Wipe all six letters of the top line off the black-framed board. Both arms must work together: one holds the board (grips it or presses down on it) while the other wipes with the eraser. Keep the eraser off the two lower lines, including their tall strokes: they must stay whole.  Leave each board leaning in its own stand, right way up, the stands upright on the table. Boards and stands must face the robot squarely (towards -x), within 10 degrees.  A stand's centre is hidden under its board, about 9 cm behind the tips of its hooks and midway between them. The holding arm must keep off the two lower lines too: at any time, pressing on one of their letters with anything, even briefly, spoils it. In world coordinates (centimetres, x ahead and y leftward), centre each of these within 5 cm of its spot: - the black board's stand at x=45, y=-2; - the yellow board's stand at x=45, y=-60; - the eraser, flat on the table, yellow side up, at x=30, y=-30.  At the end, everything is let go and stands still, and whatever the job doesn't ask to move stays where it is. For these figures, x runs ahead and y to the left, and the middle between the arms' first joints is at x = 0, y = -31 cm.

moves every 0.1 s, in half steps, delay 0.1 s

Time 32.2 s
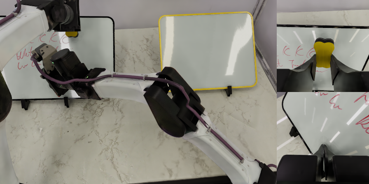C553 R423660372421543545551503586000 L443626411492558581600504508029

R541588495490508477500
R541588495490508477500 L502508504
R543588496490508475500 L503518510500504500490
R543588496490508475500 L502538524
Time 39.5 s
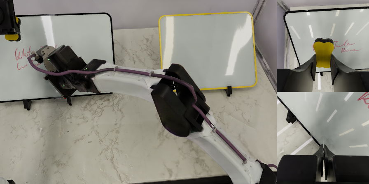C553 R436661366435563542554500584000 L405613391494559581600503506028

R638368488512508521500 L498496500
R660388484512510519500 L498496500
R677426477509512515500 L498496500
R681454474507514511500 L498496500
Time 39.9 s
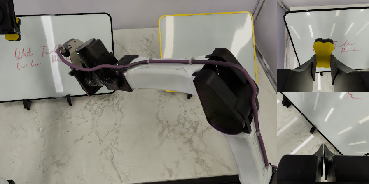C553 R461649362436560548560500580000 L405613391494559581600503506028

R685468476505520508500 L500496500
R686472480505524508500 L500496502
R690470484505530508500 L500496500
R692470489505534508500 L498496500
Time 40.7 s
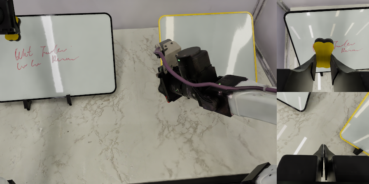C553 R524643358455555570584500554000 L405613391494559581600503506028

R695520473488538497500
R679522469486534495500
R641528468486524495500
R613534466484516497500
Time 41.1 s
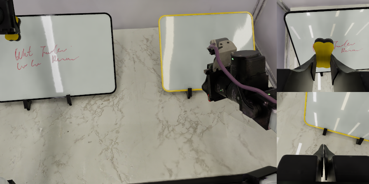C553 R555641358475554580595500530000 L405613391494559581600503506028

R571534468484506499500 L512500495498502500490
R545530472486500499500 L525502490496502500490
R514526475488494501500 L558510475488504499490
R498520480492492501500 L592518458480506496490
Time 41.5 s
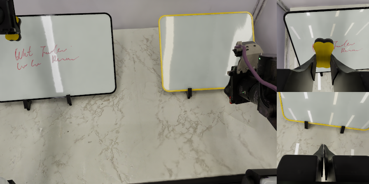C553 R566643356481557580597500523000 L406613391494559581600503505028

R496518482494492501500 L630532435470508495490
R495518484494494501500 L648542416462506495490
R495518484494494501500 L653554403456504496490
R497516486494496501500 L652566397452502498490
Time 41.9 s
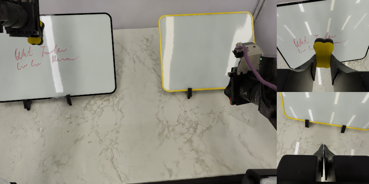C553 R565643355480557579597500525000 L430614384503567575600501495028

R497514486494496501500 L646572394450500500490
R499510490 L640572394452498502490
R499506494 L635578397451498504490
L633582403451496506490
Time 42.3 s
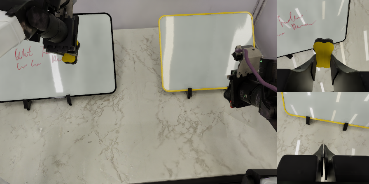C553 R565645354478559577596501527000 L457622371509579561599498487028

L627596403451498510490
L621602398453498512490
L599624400459498512490
L582640407463498513490
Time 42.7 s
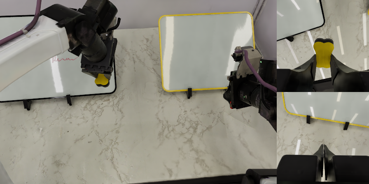C553 R565645353478560577596501527000 L480635358511589543598496482028

L556660435471496512490
L542680457475496512490
L525668484481496510490
L518644500487496507490
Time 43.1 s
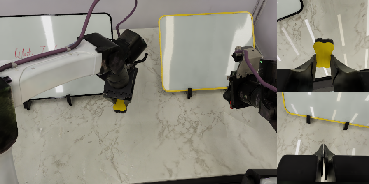C553 R565645353478560577596501527000 L488657350507594532598499482028

L512604505492496503490
L508578505
L500560496494498501490
L493552489492498505490
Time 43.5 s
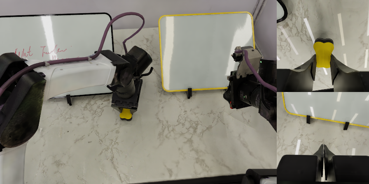C553 R565645353478560577596501527000 L492667354509594534598497482028

L485546483489498507490
L484540481489498509490
L482538478489498509490
L480536476487498509490
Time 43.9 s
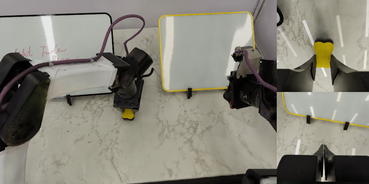C553 R565645353478560577596501527000 L493668355510593535598496482028

L478536474487498511490
L478536474487498511490
L480534474487500509490
L482524480489498507490
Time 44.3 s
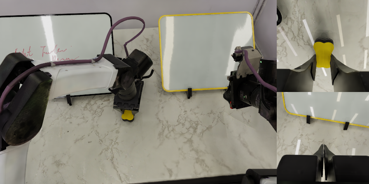C553 R565645353478560577596501527000 L492671353508594532598498482028

L487512487494500505490
L497500494
L500498496
L500496500
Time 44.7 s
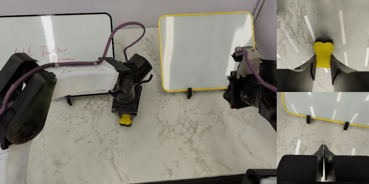C553 R565645353478560577596501527000 L490673351506595529598499483028

L500496502
L500496504
L502496504
L502496504
L504496502
L502496504
L502496504
L502496504
L502496504
L502496502
L502496504
L502496502
L502496504
R500498502500500500540 L502496502502500498537
R500498502500500500540 L502496504502500498537
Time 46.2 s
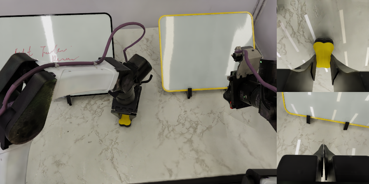C553 R565645353478560577596501527006 L490673351505596529598500483029

R500498502500500500537 L502496502502500498535
R500498502500500500506 L502496502
L504496502
L502498502
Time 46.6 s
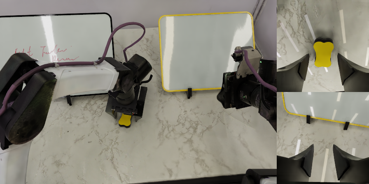C553 R565645353478560577596502527043 L490673351505596529598500483064

L502498502
R500496502
R500496502 L500486496
R500496502 L499476492
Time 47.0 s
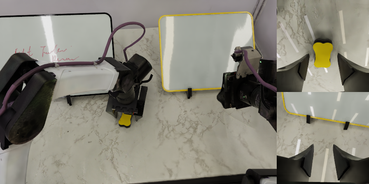C553 R565645353478560577596502527043 L490673351506595530598499483064

R500496502 L496442482
R500496502 L492410471
R500496502 L466384449512506499500
R500496502 L448372433526514496500
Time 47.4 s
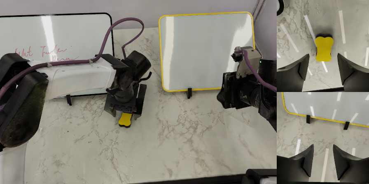C553 R565645353478560577596502527043 L489665349507595531598498482064

R500496502 L417392418541522492500
R500496502 L399422415551530492500
R500496502 L411456438551530492500
R500496502 L431472460547528492500
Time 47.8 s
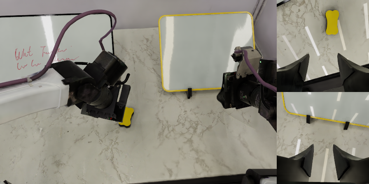C553 R565645353478560577596502527043 L474648334518585549596496472064

R500496502 L463482485537524495500
L478492496526518498500
L492500505516512501500
L497508508508508503500
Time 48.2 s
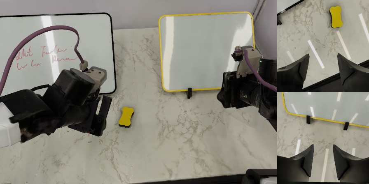C553 R565645354478560577596502527043 L469644330527576560593497463064

L501510506504504504500
L502510504
L500512502
L498512504
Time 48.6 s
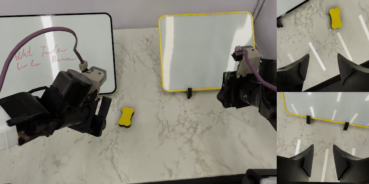C553 R565645354478560577596502527043 L469644331527575561592498461064

L498512504
L500510502
L500508502
L500506500
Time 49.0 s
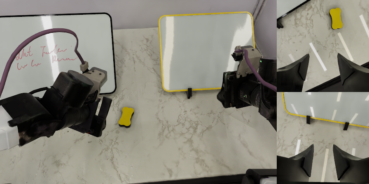C553 R565645354478560577596502527043 L469645331527575561592499461064

hold
hold
hold
hold
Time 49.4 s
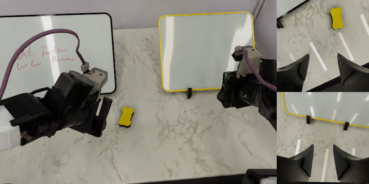C553 R565645354478560577596502527043 L469645331526575561592499461064

hold
hold
hold
hold
